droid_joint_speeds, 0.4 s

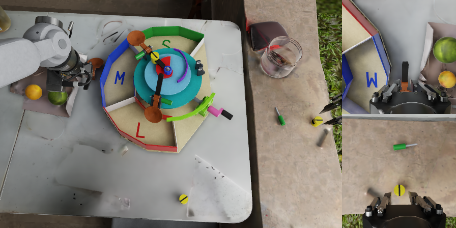R joints -113 -32 45 66 46 21 -67, 461 -492 51, -1 28 -96, 100 3 0, 36. L joints 110 58 -54 -92 21 -34 23, 567 261 71, 27 0 -96, 3 100 0, 22. Camera 122 -27 896, 37 1 -93, 4 -100 0

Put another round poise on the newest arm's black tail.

[-0.06, -0.03, 0.01, -0.01, 0.02, -0.03, 0.03, 0.56, 0.00, 0.00, 0.00, 0.00, 0.00, 0.00, 0.00, 0.76]
